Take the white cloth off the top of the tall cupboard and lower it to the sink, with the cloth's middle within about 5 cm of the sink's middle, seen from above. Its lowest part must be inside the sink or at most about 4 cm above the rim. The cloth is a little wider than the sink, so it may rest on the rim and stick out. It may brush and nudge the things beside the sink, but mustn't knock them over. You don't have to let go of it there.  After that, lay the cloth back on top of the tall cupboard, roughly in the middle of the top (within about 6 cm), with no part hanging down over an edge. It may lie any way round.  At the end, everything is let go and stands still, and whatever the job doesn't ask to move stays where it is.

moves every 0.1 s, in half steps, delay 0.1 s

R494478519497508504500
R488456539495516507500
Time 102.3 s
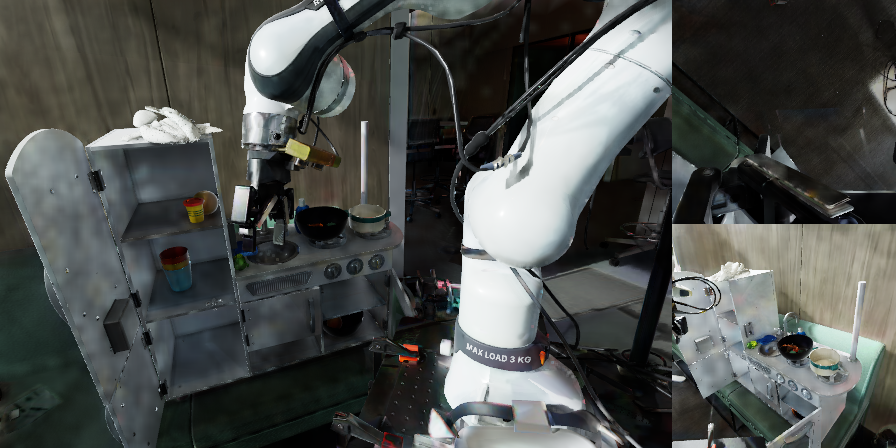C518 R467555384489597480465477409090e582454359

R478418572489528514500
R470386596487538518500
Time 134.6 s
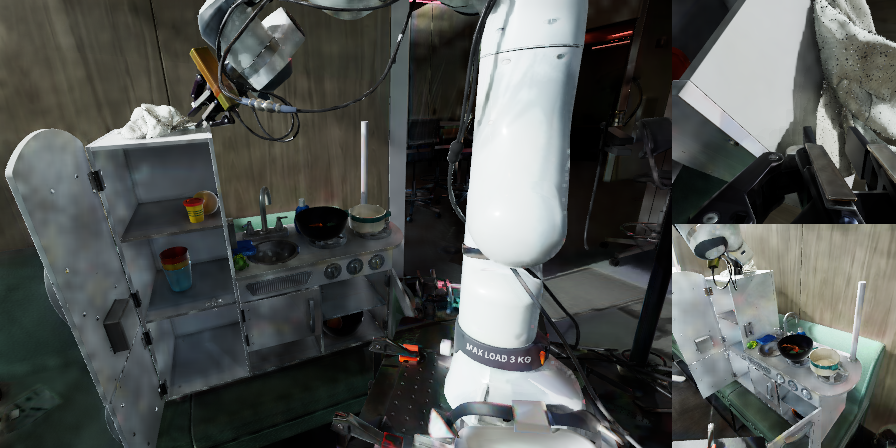C518 R409499474420552531452415519029e543453377

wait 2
R521496494
R546494484
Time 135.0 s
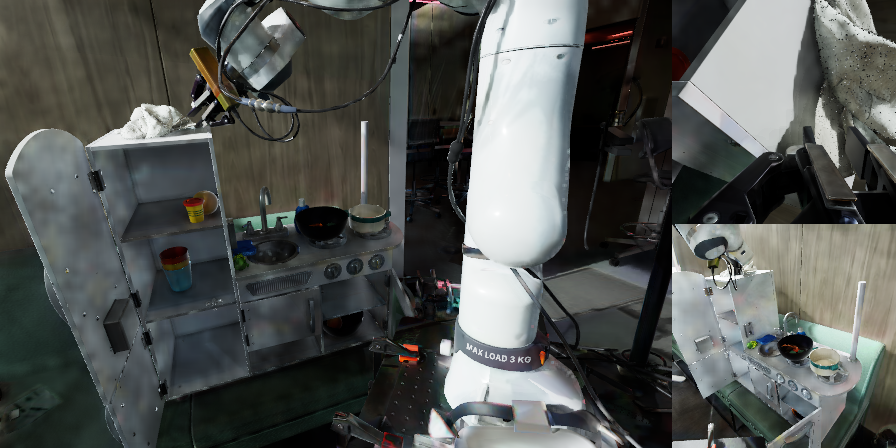C518 R409499474420552531451415519029e543453377

R575464471497494495523
R604436457496490488523
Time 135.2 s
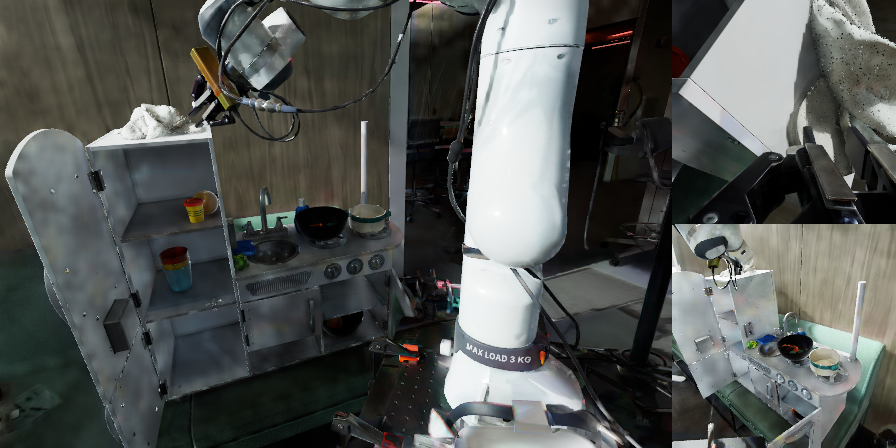C518 R411498474421552531451415518032e545453376

R611400449493484481540
R612378446488480477533
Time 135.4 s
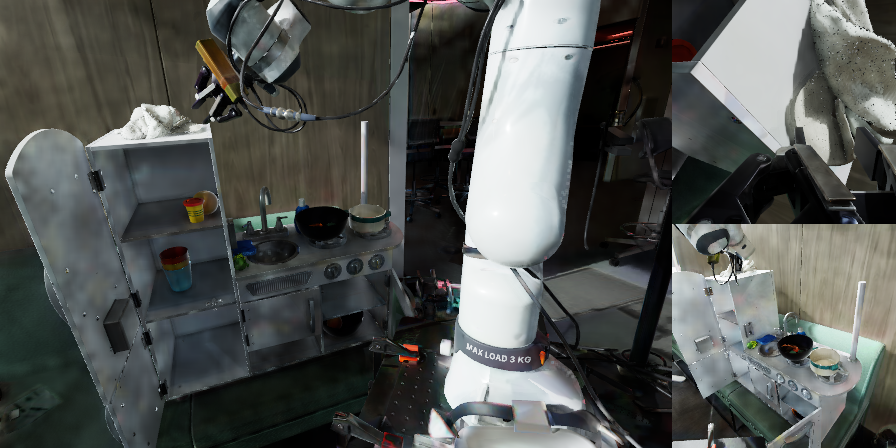C518 R417492472422556528446417517052e551452375

R594382451488480477538
R571394460490484480528
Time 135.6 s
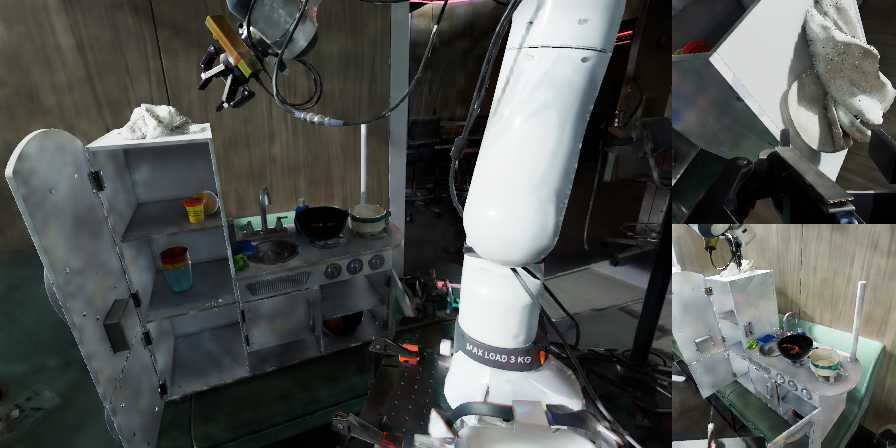C518 R425482469425562522440422516072e557451372

R539436476496490487518
R514472488496494493508
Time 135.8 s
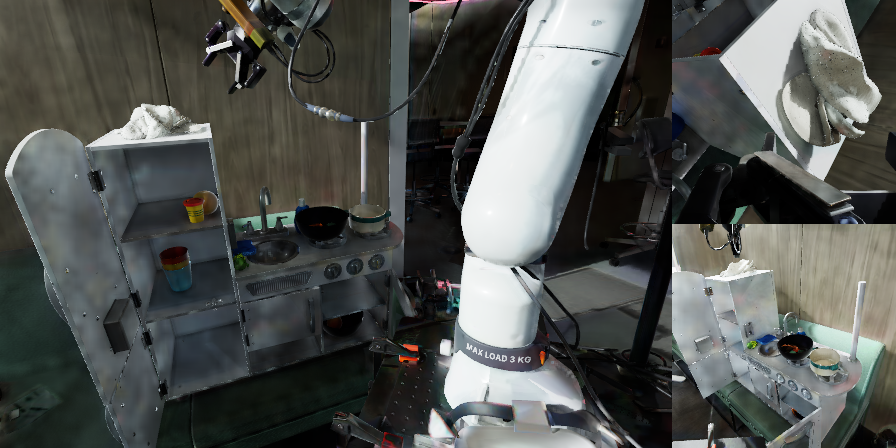C518 R430474466426565518437424515090e560451371

R502500495497496495500
R497508499
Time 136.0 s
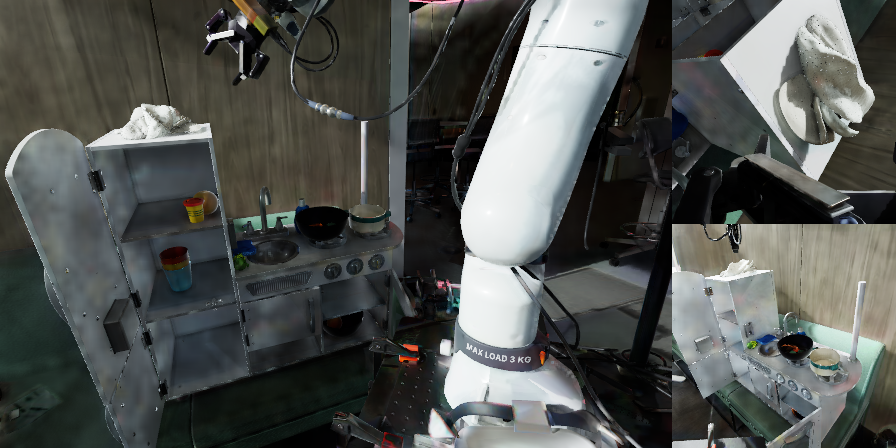C518 R430473465427566517436425515090e560451371

R498506501
hold
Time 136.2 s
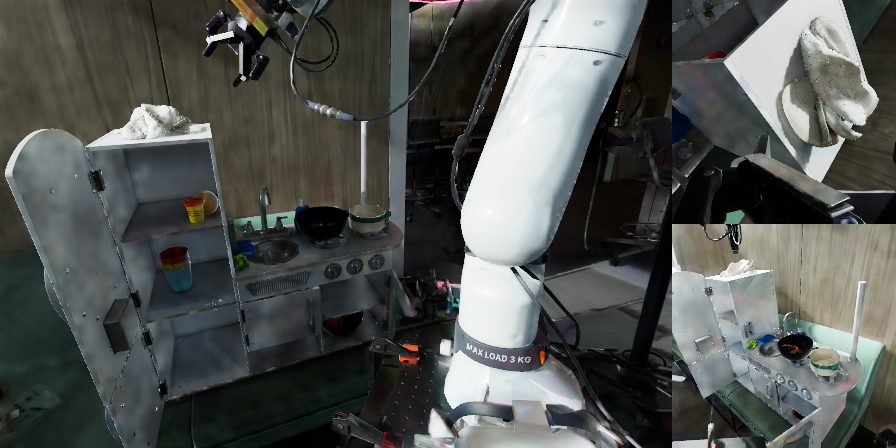C518 R430474465427567517435425515090e560451371

hold
hold
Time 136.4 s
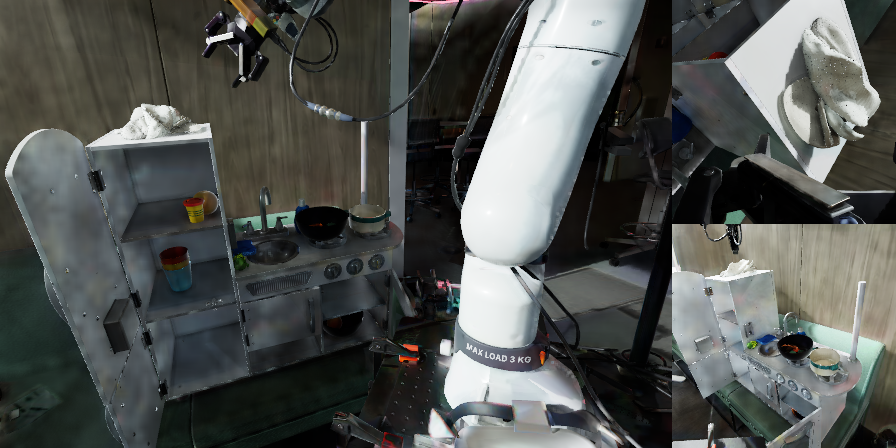C518 R430474465428567517435426515090e559451371

hold
hold
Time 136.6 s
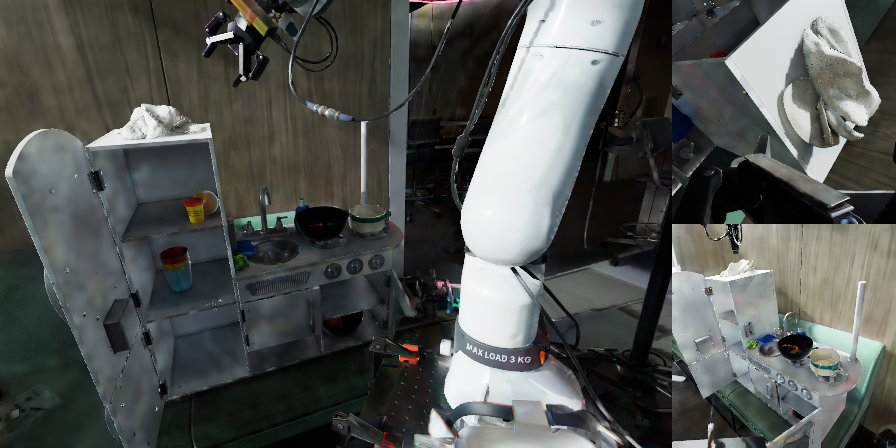C518 R430474466428567517435426515090e559451371

hold
hold
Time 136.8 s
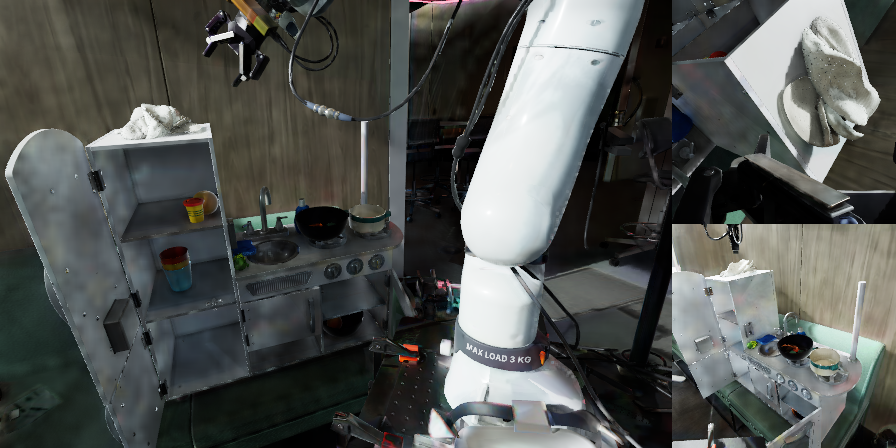C518 R430474466428567516435426515090e559451371

hold
hold
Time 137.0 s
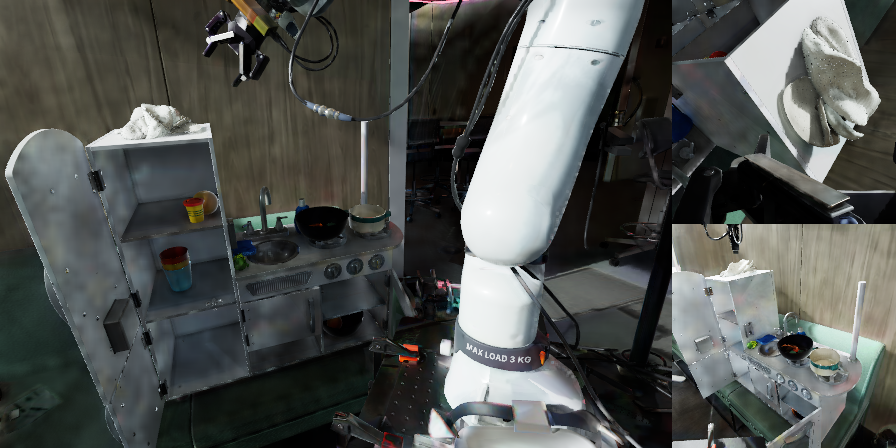C518 R430474466428567516435426515090e559451371

hold
hold
